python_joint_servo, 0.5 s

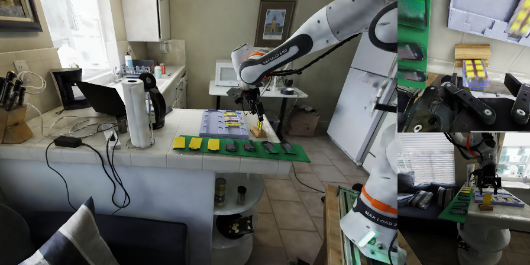R joints 3 8 -19 -113 -17 108 129, 489 -213 90, -27 -26 -93, 67 -74 2, 85. Camera 225 698 460, 50 -74 -45, -83 -56 1
arm.servo_j([0.052, 0.140, -0.331, -1.977, -0.305, 1.884, 2.248])
arm.gripper.move(0.085)

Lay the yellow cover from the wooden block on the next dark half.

arm.servo_j([-0.042, -0.067, -0.411, -2.219, 0.053, 2.169, 1.904])
